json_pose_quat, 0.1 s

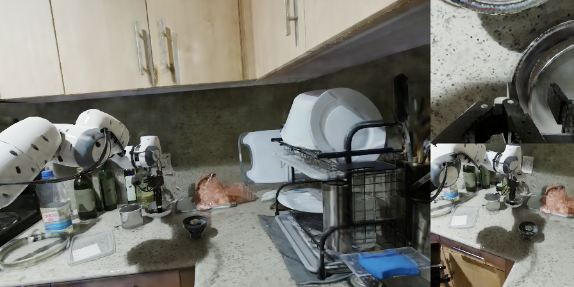R 663 395 39, 2 -1 -100, 46 89 0, 34. Camera 88 -632 474, 68 72 -13, 72 -69 -8
{"arm": {"position": [0.663, 0.395, 0.039], "rotation": [0.009, 0.238, 0.971, -0.003], "gripper": 0.034}}

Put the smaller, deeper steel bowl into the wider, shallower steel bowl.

{"arm": {"position": [0.662, 0.396, 0.065], "rotation": [0.009, 0.238, 0.971, 0.001], "gripper": 0.076}}
